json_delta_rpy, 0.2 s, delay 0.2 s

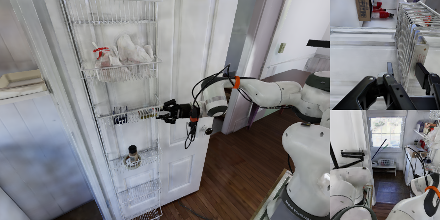R 601 147 224, 50 87 -2, 0 2 100, 39. Camera 67 536 647, 66 -54 -52, -63 -77 0

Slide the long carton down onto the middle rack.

{"arm": {"position": {"x": -14.8, "y": -24.2, "z": 2.2}}}
